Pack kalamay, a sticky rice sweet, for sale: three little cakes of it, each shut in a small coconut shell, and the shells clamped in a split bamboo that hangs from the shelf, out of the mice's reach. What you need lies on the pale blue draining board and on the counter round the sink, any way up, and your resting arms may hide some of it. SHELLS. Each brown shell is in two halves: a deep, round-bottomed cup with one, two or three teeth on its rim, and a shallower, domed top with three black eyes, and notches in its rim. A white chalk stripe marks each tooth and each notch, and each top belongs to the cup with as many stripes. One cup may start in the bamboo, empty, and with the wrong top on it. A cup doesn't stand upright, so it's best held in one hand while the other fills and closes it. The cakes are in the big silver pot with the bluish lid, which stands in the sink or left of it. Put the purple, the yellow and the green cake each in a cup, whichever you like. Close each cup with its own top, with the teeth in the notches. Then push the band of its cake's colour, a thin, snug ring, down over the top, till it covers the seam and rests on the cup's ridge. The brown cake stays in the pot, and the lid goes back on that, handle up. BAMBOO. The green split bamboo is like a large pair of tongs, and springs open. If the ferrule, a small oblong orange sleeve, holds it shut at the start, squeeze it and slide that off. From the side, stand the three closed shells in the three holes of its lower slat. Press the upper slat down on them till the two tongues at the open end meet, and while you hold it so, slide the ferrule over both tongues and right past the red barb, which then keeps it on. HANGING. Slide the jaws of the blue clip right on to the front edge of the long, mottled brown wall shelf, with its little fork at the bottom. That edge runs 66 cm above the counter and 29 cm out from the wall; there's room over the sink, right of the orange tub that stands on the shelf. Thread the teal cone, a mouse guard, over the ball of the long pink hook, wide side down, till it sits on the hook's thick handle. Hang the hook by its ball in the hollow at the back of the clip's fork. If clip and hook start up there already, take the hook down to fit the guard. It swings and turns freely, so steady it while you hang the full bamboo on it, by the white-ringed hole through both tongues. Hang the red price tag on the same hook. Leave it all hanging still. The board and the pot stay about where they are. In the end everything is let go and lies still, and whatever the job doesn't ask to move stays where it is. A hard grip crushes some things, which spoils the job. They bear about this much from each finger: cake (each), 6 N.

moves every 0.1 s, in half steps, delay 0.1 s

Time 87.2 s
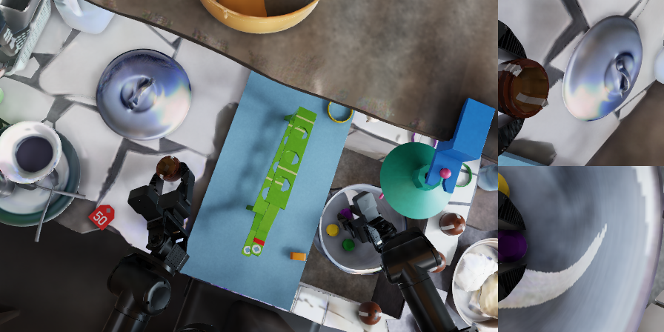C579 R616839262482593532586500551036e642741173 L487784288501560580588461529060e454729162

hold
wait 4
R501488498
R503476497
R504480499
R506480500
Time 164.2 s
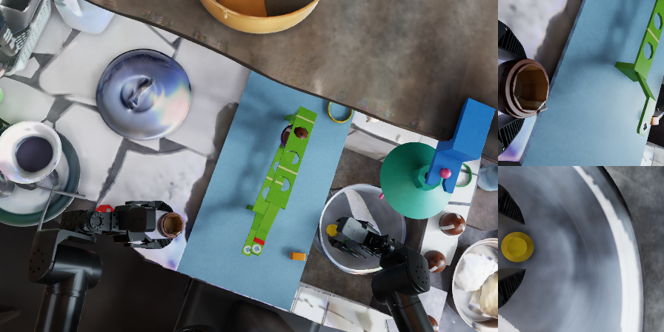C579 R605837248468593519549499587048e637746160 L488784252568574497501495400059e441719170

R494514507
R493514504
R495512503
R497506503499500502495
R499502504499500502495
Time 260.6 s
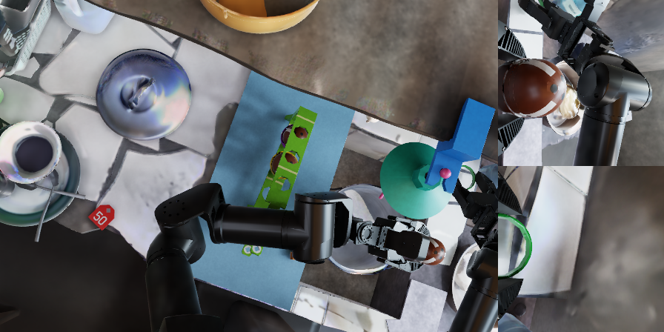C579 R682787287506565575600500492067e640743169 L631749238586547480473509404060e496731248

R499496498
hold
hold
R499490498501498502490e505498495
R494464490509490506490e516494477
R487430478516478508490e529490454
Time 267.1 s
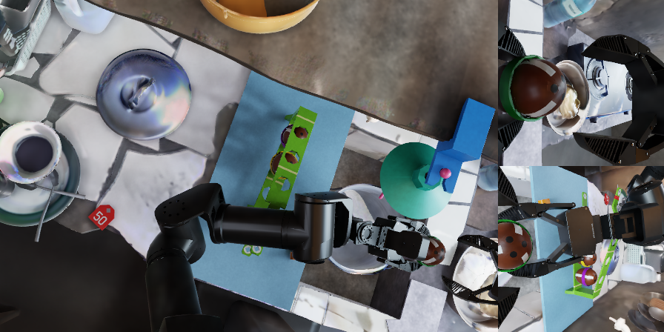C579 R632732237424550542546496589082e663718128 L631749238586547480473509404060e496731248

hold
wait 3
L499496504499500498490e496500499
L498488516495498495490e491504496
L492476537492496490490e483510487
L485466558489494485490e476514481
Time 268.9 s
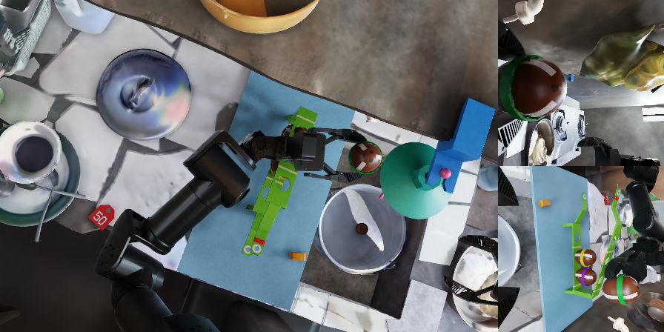C579 R632731237424550541546496589082e664718128 L583730291599513495493515401060e470738228

L337518553517490506490e446492455
L345518538516492508490e449490458
L360518523515494512490e454488461
L377518513515496514490e461488467
L401514507512496511490e470488474
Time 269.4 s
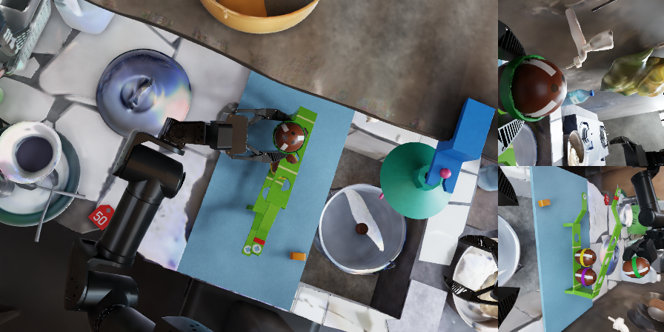C579 R632731237424550541546496589082e664718128 L546733299598521502496529404060e458736218

L427512504508496510490e476490479
L456510501504498507490e487494488
L482504499e495496497
L494504500
hold
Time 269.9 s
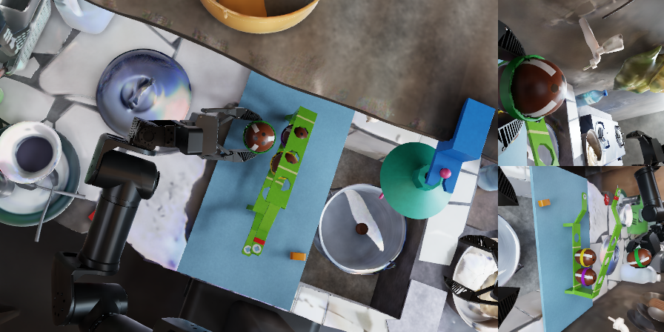C579 R632731237424550541546496589082e664718128 L536735299597525505496533406060e455736213

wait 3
L495586466483504504490e511518472
L489734375448514511490e536546416
L495698391454510509490e531538429
L499648392462508504490e522524438
L496566445483504502490e510510470
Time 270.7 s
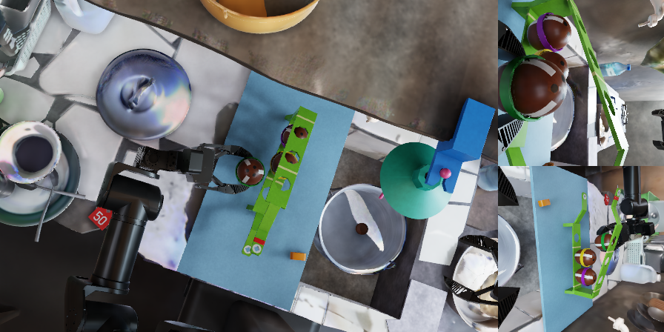C579 R632731237424550541546496589082e664718128 L534768280595530490487507401060e459741203

L500540469487500501490
hold
hold
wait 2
R500500500500500500460 L511500497
R500500500500500500460 L523500491501502502490
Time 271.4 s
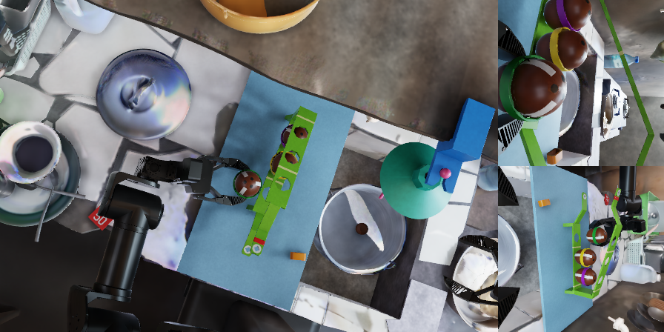C579 R632731237424550541546496589076e664718128 L535773276595530488487502401060e460742200

R500500500500500500460 L521502489
R500500500500500500460 L523502491
R500500500500500500460 L527502491
R500500500500500500466 L523500490
R500500500500500500481 L521500491
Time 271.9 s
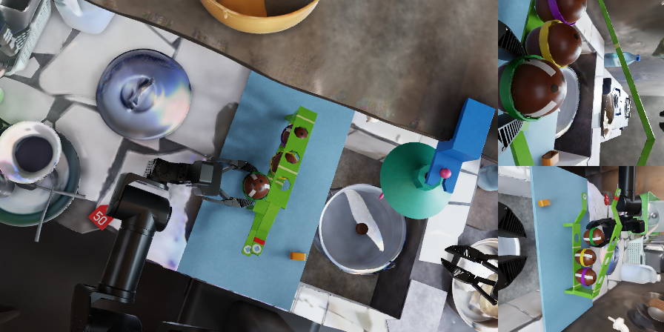C579 R632731237424550541546496589003e664718128 L540773274594531488486503401060e461743200

L525504490
L521502489
L521502491
L523502491
L525502490
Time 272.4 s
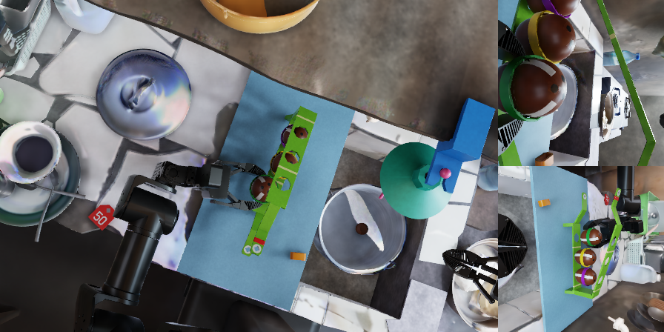C579 R632731237424550541546496589000e664718128 L545774273594531488486502401060e462743199

L521500491
L516504494
L514508493
L509512496
L507514498
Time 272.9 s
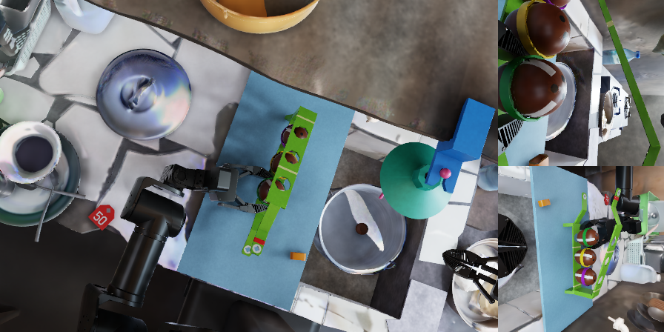C579 R632731237424550541546496589000e664718128 L549775271594531487486502401060e464744198

L504514499
L504514499
L504510499
L502508499
L501504498
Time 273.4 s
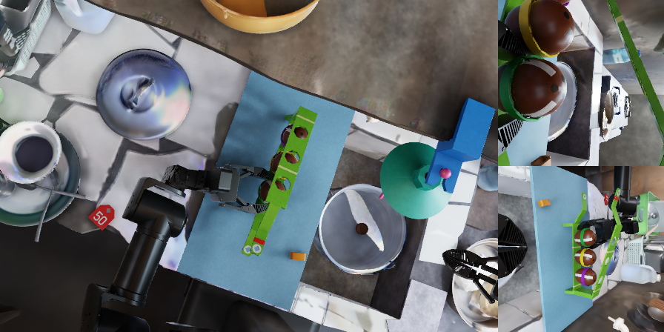C579 R632731237424550541546496589000e664718128 L550776272594531487486503401060e465745199

L501502498
L501502498499500504514
L501502498499500502507
L501502498499500502506
hold
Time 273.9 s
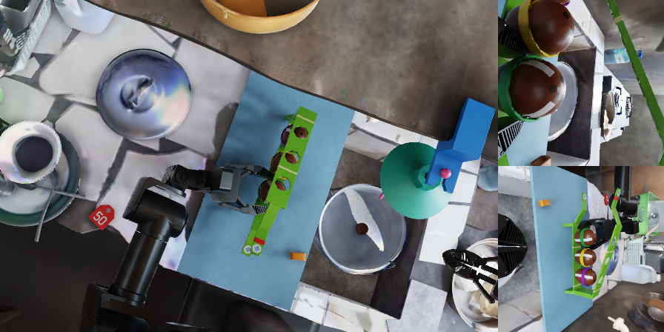C579 R632731237424550541546496589000e664718128 L550776271594532487486502401066e464744198

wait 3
L494500500
L487498503
L483496504
L481496503
L480496505
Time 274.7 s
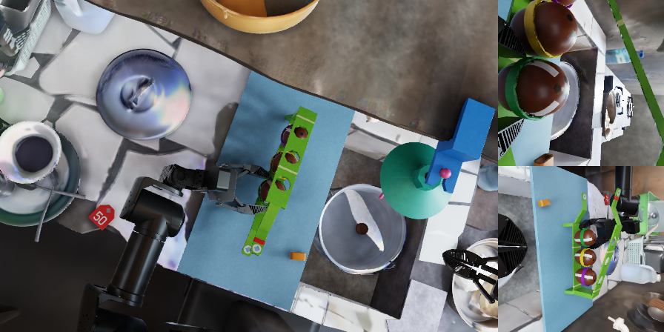C579 R632731237424550541546496589000e664718128 L547776272594533487486502401066e463744198

L481496508
L484496506
L486496505
L486496505
L486496505
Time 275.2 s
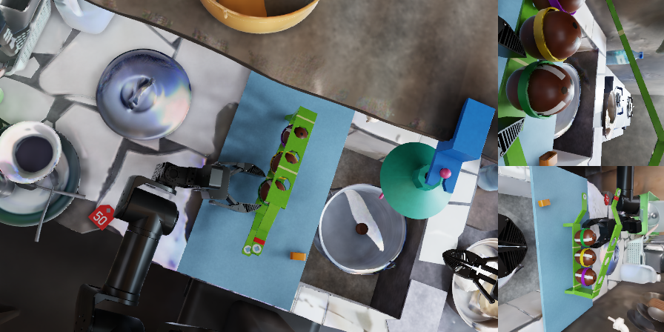C579 R632731237424550541546496589000e664718128 L543775273594533487486502401066e462743199

L488496505
L491498504
L491498504
L491496504
L493496504
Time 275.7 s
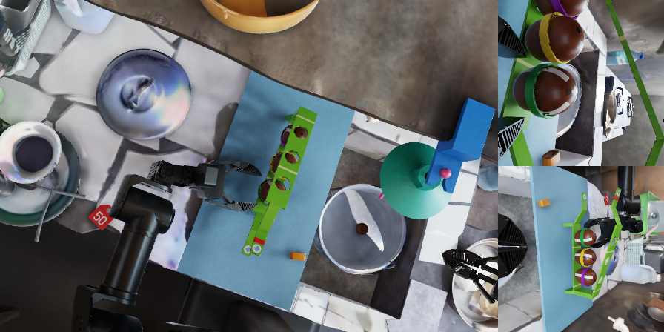C579 R632731237424550541546496589000e664718128 L541775274594533487486502401066e461743199

L493496504
L493496504
L493496504
L493496504
L493496504
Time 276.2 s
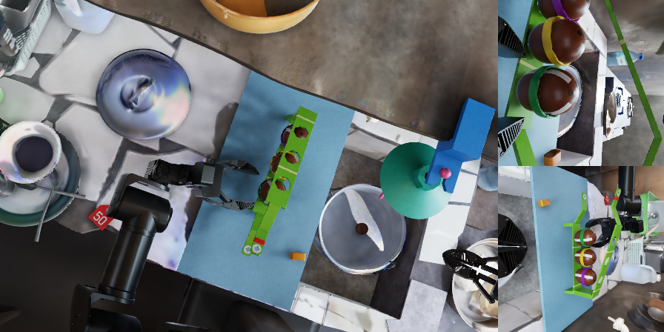C579 R632731237424550541546496589000e664718128 L539775274594533487486502401066e461742200

L493496504
L493496504
L491496504
L491496504
L495496503
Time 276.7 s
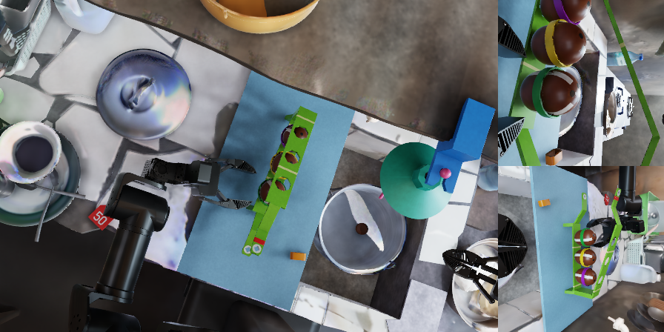C579 R632731237424550541546496589000e664718128 L538774275594533487486502401066e460742201

L498498501
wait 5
L505466514509506498500e493494519
L513388538532522498500e477474566
L519304553554540498500e458444613
L519266538565548503500e450418630
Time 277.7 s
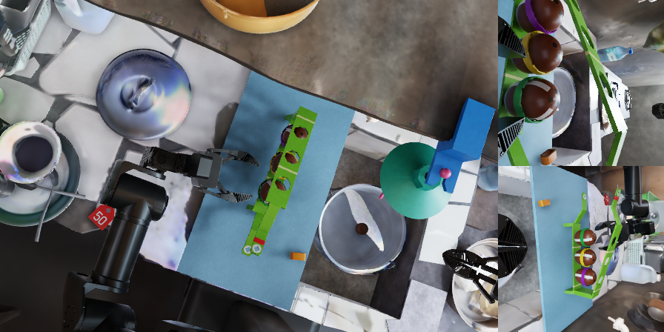C579 R632731237424550541546496589000e664718128 L539754281592534480472520406066e456737210

L511296507560544507500e455410608
L504366491540530506500e470434567
L504448493515512504500e489470528
L505492497
L502502499
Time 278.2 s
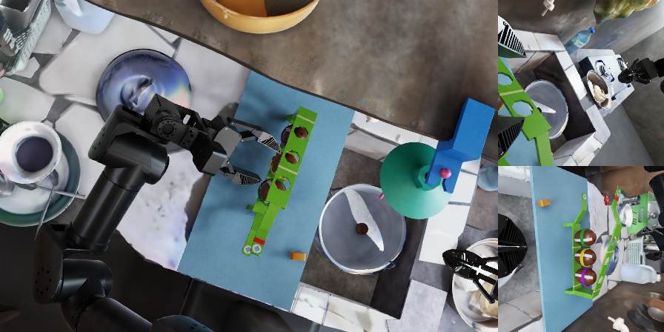C579 R632731237424550541546496589000e664718128 L540725281585544472452544424066e449723227

hold
hold
L505502497e501502502
L514504495500502500500e505502505
L528506489500506500500e512504511
L541506484500508500500e518506517
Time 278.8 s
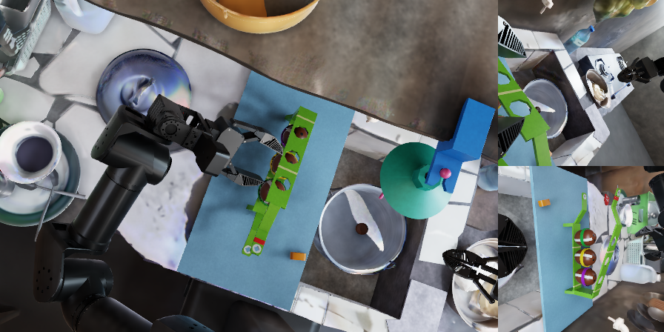C579 R632731237424550541546496589000e664718128 L542725281585545471451544425066e450724228

L556506477499510502500e521506522
L566508470499514502500e526506527
L576510462499516502500e531504533
L582510455501516504500e534504536
L588510447503520505500e539502539
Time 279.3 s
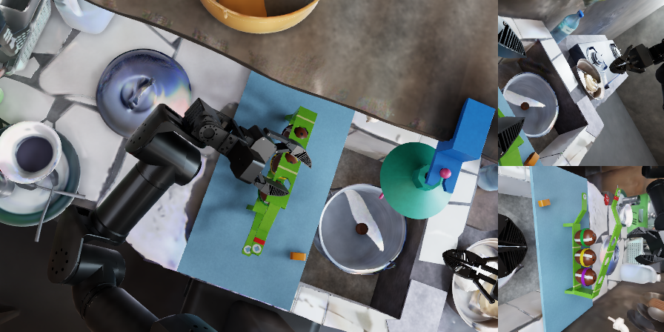C579 R632731237424550541546496589000e664718128 L559728273580546461442542430066e457724235

L591510437505522505500e543498542
L590514431506522508500e544494545
L587518421510524511500e548488548
L582522416512526511500e551484549
L575526410513526514500e551478549
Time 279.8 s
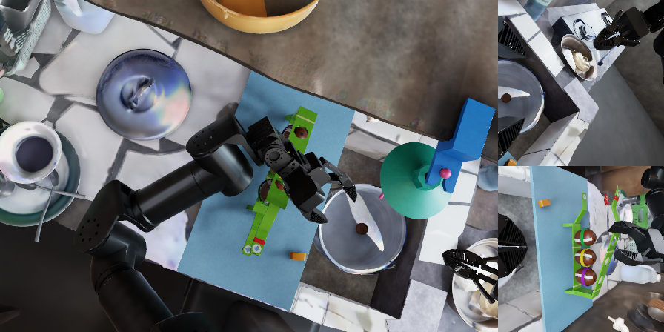C579 R632731237424550541546496589000e664718128 L581732255567555450426541446066e467722246

L565534409517526515500e551472549
L551540408519528515500e551468549
L537548413520526518500e550462546
L525556420524524521500e549458544
L508564428526524521500e547454541
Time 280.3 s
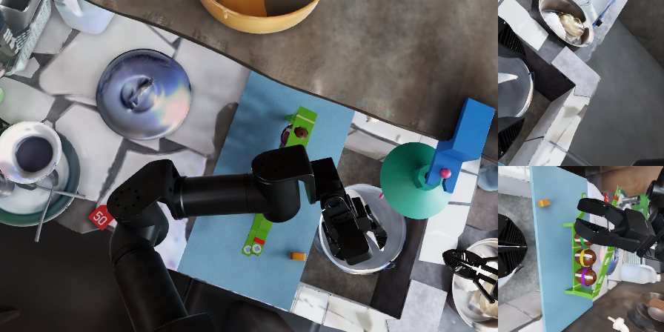C579 R632731237424550541546496589000e664718128 L593743234546572448411535469066e479714257

L496568437526524519500e544450538
L482572452528522520500e538446535
L472574466529520522500e538444530
L462574480527518522500e535444526
L452572494528516520500e527444522
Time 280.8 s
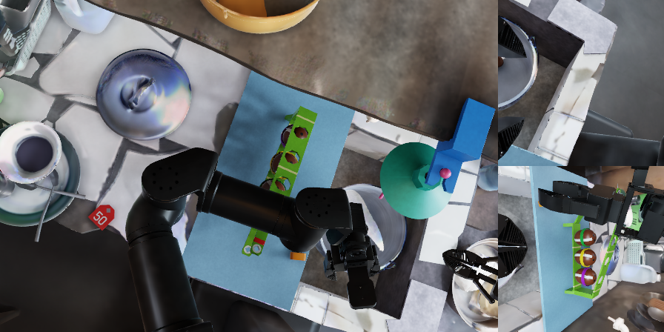C579 R632731237424550541546496589000e664718128 L589762223524589461403523493066e489702265

L447568507528512520500e524444519
L445560515527512517500e523448516
L443552522525512517500e519450513
L443546527523508516500e516454510
L451538529519506513500e514460508
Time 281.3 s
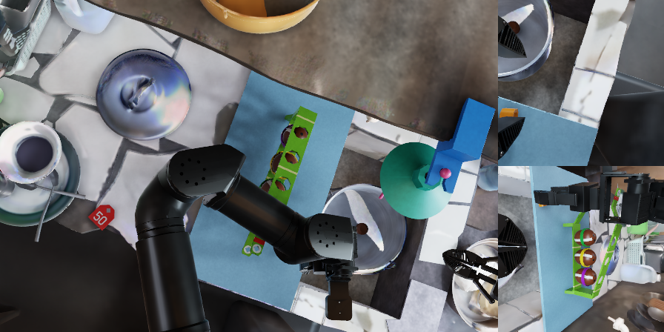C579 R632731237424550541546496589000e664718128 L575776227506598481400508505066e494690269

L456530528516506510500e509466504
L462522525514506508500e507472504
L472514520511504507500e508478502
L485508511505502503500e506488502
L495504505e502496501
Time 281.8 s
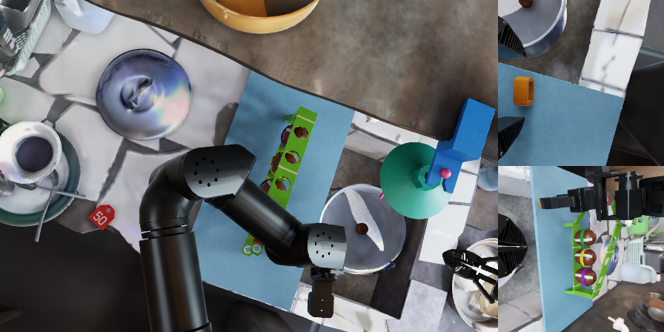C579 R632731237424550541546496589000e664718128 L567781233500600491400500509066e496683270

hold
hold
hold
hold
L498510501500502500488
L495520503500504500488
